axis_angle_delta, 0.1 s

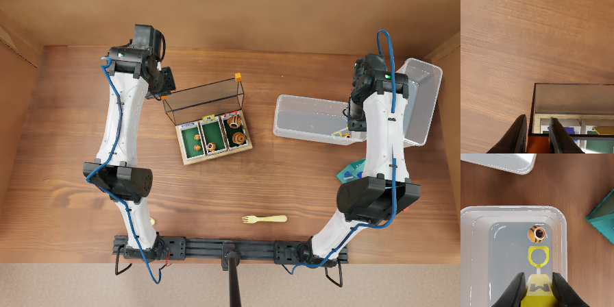R 409 -383 176, -4 -43 -90, -100 10 -1, 18. L 491 231 188, 25 8 -96, 29 -96 -1, 16. Camera 156 9 862, 20 0 -98, 4 -100 0

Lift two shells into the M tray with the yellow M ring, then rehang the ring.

right position: 0.3 -0.1 -1.1; rotation: -0.04 1.00 0.00 0.8; gripper: 0.2
left position: -0.4 -0.4 -0.3; rotation: -0.13 0.78 -0.61 1.7; gripper: 1.1
